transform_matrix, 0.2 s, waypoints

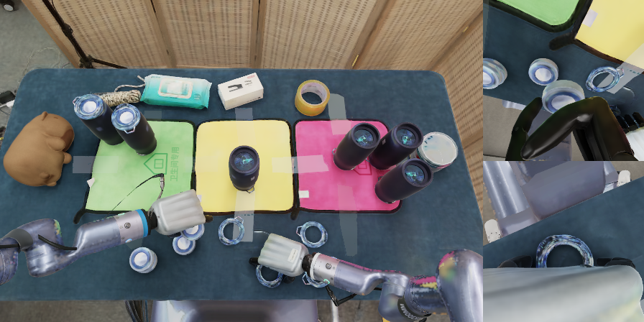R 247 -94 11, -44 17 -88, 39 92 -1, 79, tips -11 84 132, -20 148 143, -27 81 91, -40 84 74, -56 80 64. L 343 107 100, -34 -17 -92, 44 -90 0, 58, tips 19 87 127, 35 134 144, 34 79 85, 49 83 74, 61 81 59. Camera 229 -18 865, 35 1 -94, 3 -100 0
right matrix: -0.813 0.387 -0.436 0.247 0.348 0.922 0.171 -0.094 0.468 -0.012 -0.884 0.011; gripper: 0.079; thumb: -0.011 0.084 0.132; index: -0.020 0.148 0.143; middle: -0.027 0.081 0.091; ring: -0.040 0.084 0.074; little: -0.056 0.080 0.064
left matrix: 0.831 0.438 -0.342 0.343 0.405 -0.899 -0.168 0.107 -0.380 0.001 -0.925 0.100; gripper: 0.058; thumb: 0.019 0.087 0.127; index: 0.035 0.134 0.144; middle: 0.034 0.079 0.085; ring: 0.049 0.083 0.074; little: 0.061 0.081 0.059

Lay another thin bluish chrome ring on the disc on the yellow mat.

right matrix: -0.813 0.387 -0.435 0.247 0.348 0.922 0.170 -0.094 0.467 -0.013 -0.884 0.011; gripper: 0.085; thumb: -0.010 0.084 0.131
left matrix: 0.834 0.437 -0.337 0.356 0.404 -0.900 -0.165 0.098 -0.375 0.001 -0.927 0.116; gripper: 0.040
